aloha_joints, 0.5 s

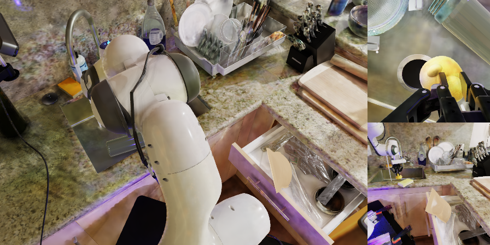R joints 50 39 -5 -99 5 137 -38, 471 472 135, -1 -1 -100, -98 19 1, 23. Camera -158 12 1023, 58 19 -79, 31 -95 0
[0.866, 0.675, -0.084, -1.723, 0.086, 2.394, -0.670, 0.25]

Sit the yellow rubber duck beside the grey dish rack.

[0.844, 0.528, -0.092, -1.761, 0.068, 2.287, -0.683, 0.00]
